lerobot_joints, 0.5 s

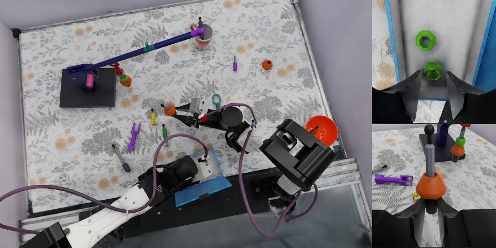R joints 35 108 31 78 -31 -3, 305 18 111, 40 92 0, 91 -40 7, 18. L joints -68 84 44 -26 5 9, 102 37 29, 9 -40 -91, -98 -21 0, 38. Camera 116 9 883, 18 -3 -98, -18 -98 0
{"right_j1.pos": 35.5, "right_j2.pos": 107.7, "right_j3.pos": 30.7, "right_j4.pos": 77.8, "right_j5.pos": -30.9, "right_j6.pos": -3.2, "right_grip.pos": 19, "left_j1.pos": -68.2, "left_j2.pos": 83.8, "left_j3.pos": 44.2, "left_j4.pos": -26.4, "left_j5.pos": 4.6, "left_j6.pos": 9.0, "left_grip.pos": 41}

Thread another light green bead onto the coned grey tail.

{"right_j1.pos": 35.5, "right_j2.pos": 107.7, "right_j3.pos": 30.7, "right_j4.pos": 77.8, "right_j5.pos": -30.9, "right_j6.pos": -3.2, "right_grip.pos": 0, "left_j1.pos": -67.8, "left_j2.pos": 83.9, "left_j3.pos": 43.3, "left_j4.pos": -24.7, "left_j5.pos": 4.6, "left_j6.pos": 8.9, "left_grip.pos": 40}
